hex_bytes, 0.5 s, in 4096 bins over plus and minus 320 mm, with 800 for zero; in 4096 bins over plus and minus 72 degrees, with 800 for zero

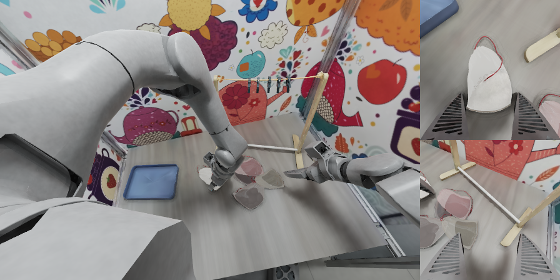R 274 676 337, -20 83 53, 83 -14 53, 119. L -71 803 340, -19 97 18, 69 0 73, 108. Base. Head 15 54. Camera 818, -11 80 59, 99 14 0

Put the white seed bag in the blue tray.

8008008008008008000288067FE8008087FD80054F800800800800800
